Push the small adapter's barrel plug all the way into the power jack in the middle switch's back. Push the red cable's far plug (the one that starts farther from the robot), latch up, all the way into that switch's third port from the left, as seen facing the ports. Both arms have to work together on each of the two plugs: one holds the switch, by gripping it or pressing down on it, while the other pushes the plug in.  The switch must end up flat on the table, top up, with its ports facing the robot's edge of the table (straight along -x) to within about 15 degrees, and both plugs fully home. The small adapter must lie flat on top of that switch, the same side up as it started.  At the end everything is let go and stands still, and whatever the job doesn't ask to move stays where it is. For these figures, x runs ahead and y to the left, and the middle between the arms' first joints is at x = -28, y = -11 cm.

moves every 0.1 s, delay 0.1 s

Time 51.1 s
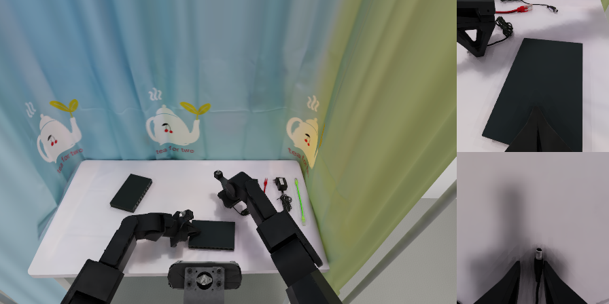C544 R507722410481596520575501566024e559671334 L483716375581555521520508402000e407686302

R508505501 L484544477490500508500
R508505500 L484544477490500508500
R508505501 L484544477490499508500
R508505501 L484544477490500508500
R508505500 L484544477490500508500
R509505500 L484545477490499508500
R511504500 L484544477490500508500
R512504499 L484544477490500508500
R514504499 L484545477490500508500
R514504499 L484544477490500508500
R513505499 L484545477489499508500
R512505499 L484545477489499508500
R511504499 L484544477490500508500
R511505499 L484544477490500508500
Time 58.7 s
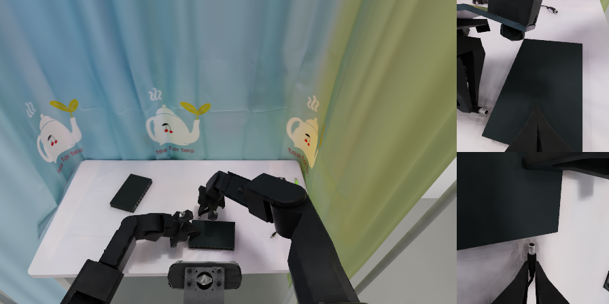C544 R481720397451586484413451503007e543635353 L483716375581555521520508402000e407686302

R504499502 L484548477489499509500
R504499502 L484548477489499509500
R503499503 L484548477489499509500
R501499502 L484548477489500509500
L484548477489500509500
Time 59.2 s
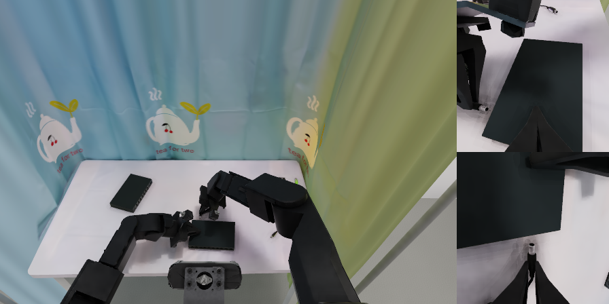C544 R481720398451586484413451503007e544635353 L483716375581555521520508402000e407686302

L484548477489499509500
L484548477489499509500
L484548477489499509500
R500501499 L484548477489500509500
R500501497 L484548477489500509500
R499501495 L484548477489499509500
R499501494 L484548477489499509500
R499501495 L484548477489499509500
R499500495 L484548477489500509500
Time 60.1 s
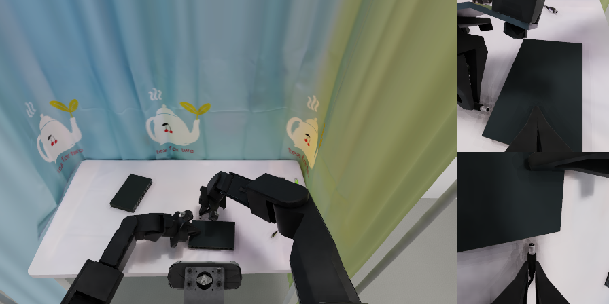C544 R481720397451586485413451504006e545635353 L483716375581555521520508402000e407686302

R499500495 L484548477489500509500
R499500495 L484548477489499509500
R498500495 L484548477489499509500
R499500495 L484548477489499509500
R499500495 L484548477489500509500
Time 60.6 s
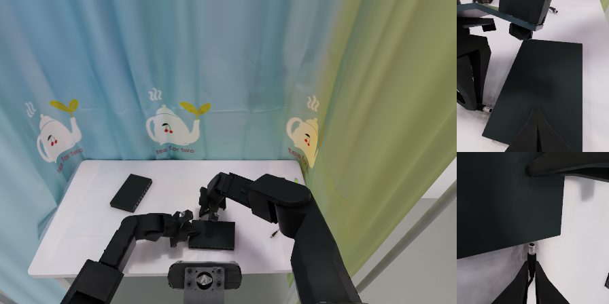C544 R482720396451586485413451504006e546635353 L483716375581555521520508402000e407686302

R498500496 L484548477489500509500
R497500496 L484548477489499509500
R497500496 L484548477489499509500
R497500496 L484548477489499509500
R497500497 L484548477489500508500
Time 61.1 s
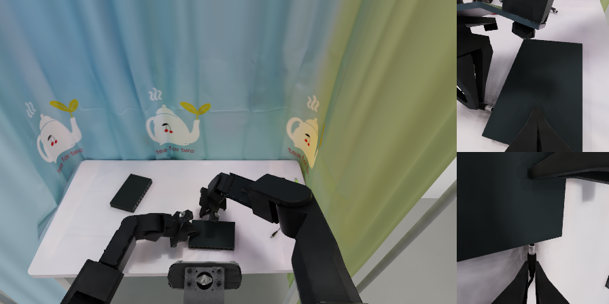C544 R482720396451586485413451505006e547635353 L483716375581555521520508402000e407686302

R497500498 L484548477489500509500
R497500498 L484549477489499509500
R498500498 L484548477489499509500
R498500498 L484548477489499509500
R498500499 L484548477489499509500
R498500499 L484548477489500509500
R499501495 L484548477489500509500
R499502491 L484548477489499509500
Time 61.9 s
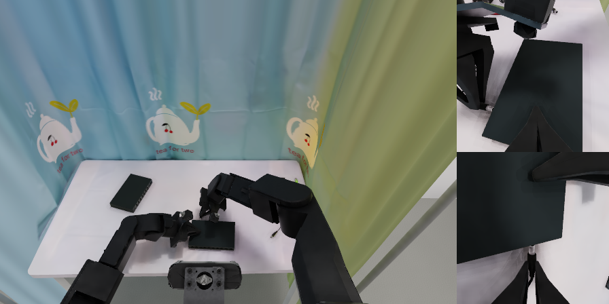C544 R482720395451586485413451505006e547635353 L483716375581555521520508402000e407686302

R498503488 L484548477489499509500
R498504489 L484548477489499509500
R498503491 L484548477489499509500
R498504489 L484548477489500509500
R497505487 L484548477489500509500
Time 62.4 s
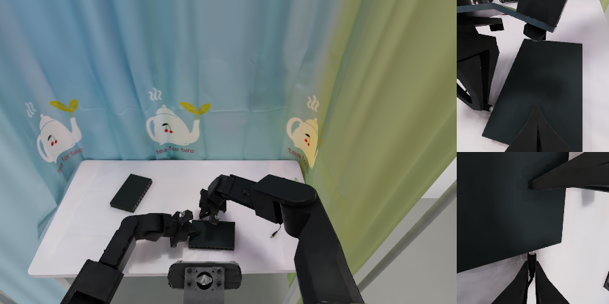C544 R482720394450586487413451504006e550635353 L483716375581555521520508402000e407686302

R496506485 L484548477489499509500
R496507484497498500494 L484548477489499509500
R496507484497498500494 L484548477489499509500
R496507486497498500494 L484548477489500509500
R496507486497498500494 L484548477489500509500
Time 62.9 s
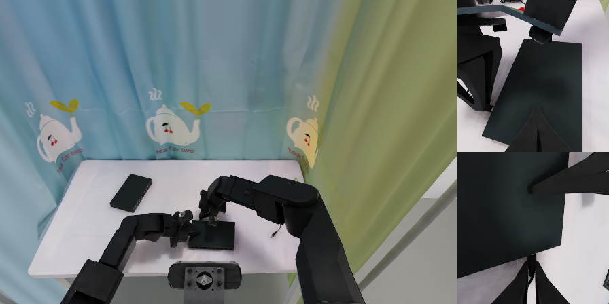C544 R482720393450586489413451504006e551635353 L483716375581555521520508402000e407686302

R496507486497498500494 L484548477489499509500
R496507486497498500494 L484548477489499509500
R496507486497498500494 L484548477489499509500
R496507487497498500494 L484548477489500509500
R496507487496498500494 L484548477489500509500
R496508486496498500494 L484548477489499509500
R496509485497498500494 L484548477489499509500
R496509485498498500494 L484548477489499509500
R497510486 L484548477489499509500
R496510487 L484548477489500509500
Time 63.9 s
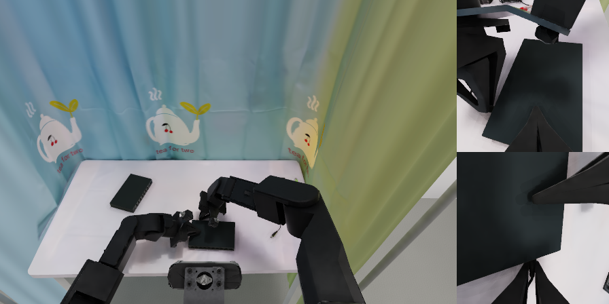C544 R482720392450586488413450504006e551635353 L483716375581555521519508402000e407686302

R496509487497498500494 L484548477489500509500
R496509487497498500494 L484548478489499509500
R496509488497499500494 L484548478489499509500
R497509488497499500494 L484548477489499509500
R497510487497498500494 L484548477489499509500
R497510487497498500494 L484548477489499509500
R497510488497499500494 L484548477489500509500
R497509487497499500494 L484548477489500509500
R497510486497498500494 L484548478489499509500
R497510485497498500494 L484548478489499509500
R497511484497498500494 L484548477489499509500
R497510484497498500494 L484548477489499509500
R497510484497498500494 L484548477489499509500
R497510484497498500494 L484548477489500509500
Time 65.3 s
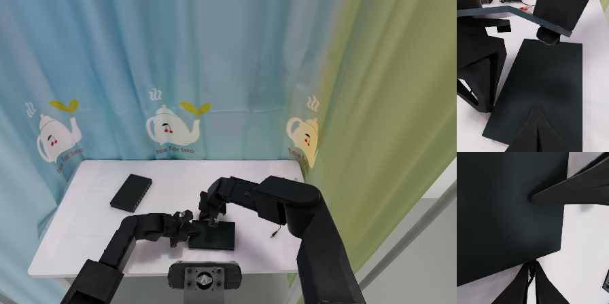C544 R482720392450586489413450504006e552635353 L483716375581555521519508402000e407686302

R497510484497498500494 L484548477489500509500
R496510484496498500494 L484548478489499509500
R497510484496498500494 L484548478489499509500
R496510484496498500494 L484548477489499509500
R497510484496498500494 L484548477489499509500
R497508488496498500494 L484548477489499509500
R498506492496498500494 L484548477489500509500
R499505494496498499514 L484548477489500509500
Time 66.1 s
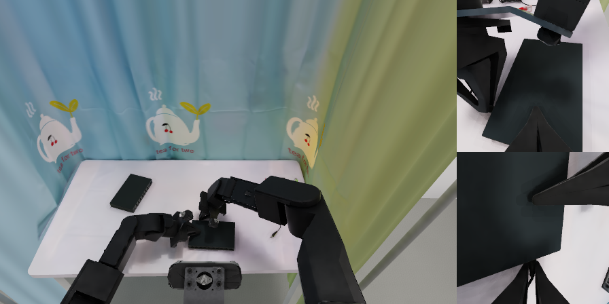C544 R482720392450586488414450504006e552635353 L483716375581555520519508402000e407686302

R500503497497498499500 L484548478489499509500
R499503497499499499511 L484548478489499509500
R501504500 L484548478489499509500
R501504500 L484548477489499509500
R502504500 L484548477489499509500
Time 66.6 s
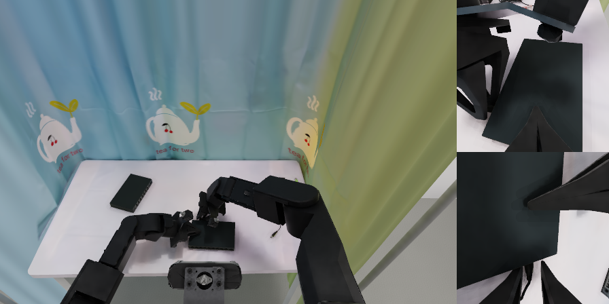C544 R481720391450585485414450504019e552634353 L483716375581555520519508402000e407686302

R502504500 L484548477489499509500
R505498502 L484548477489500509500
R509491505500502499500 L484548477489500509500
R514482508500503499500 L484548478489499509500
R518475511500503500500 L484548478489499509500
R523475517500514498500 L484548478489499509500
R525477521500524496500 L484548478489499509500
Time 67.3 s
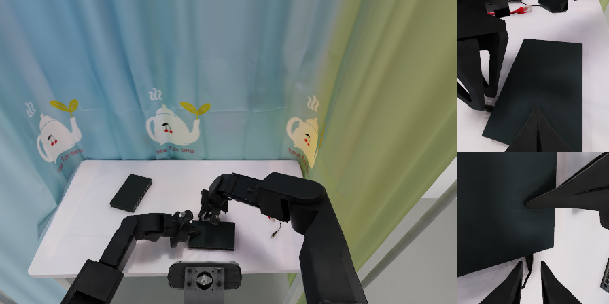C544 R485715392451586488413453514019e556632353 L483716375581555520519508402000e407686302

R522481517500526497507 L484548477489499509500
R519485516499528497507 L484548477489499509500
R517488513497528497507 L484548477489499509500
R518492512496528498500 L484548477489499509500
R519495512496529499506 L484548477489500509500
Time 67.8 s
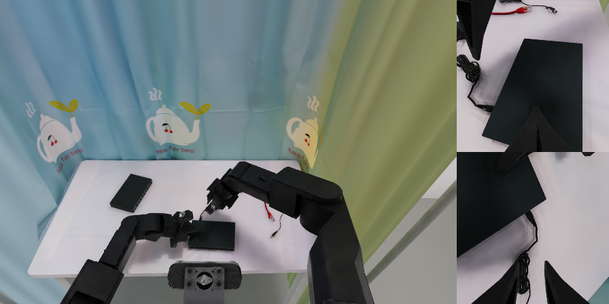C544 R492708398457590508428461557028e564633352 L483716375581555520519508402000e407686302

R522495513495530499500 L484548477489500509500
R522494516495530500506 L484548478489499509500
R523495518494530500500e510532487 L484548478489499509500
R525498518493531501505e508533486 L484548478489499509500
R518500516492531505500 L484548478489499509500
